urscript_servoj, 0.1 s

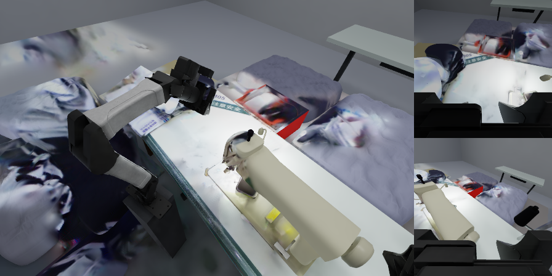R joints 21 36 62 -54 -2 -8, 183 -299 466, 81 34 -48, 44 -89 12, 74. L joints -1 72 71 -41 -1 0, 338 366 416, 75 0 -66, 0 -100 -1, 74. Camera -118 -3 922, 53 38 -76, 60 -80 1
servoj([0.3599, 0.6334, 1.0735, -0.9418, -0.0282, -0.1468]) # right
rq_move(0) # right
servoj([-0.0159, 1.2536, 1.2432, -0.7107, -0.0137, 0.0044]) # left
rq_move(0) # left

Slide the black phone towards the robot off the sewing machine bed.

servoj([0.9231, 0.5792, 1.0026, -1.0796, 0.4396, 0.1732]) # right
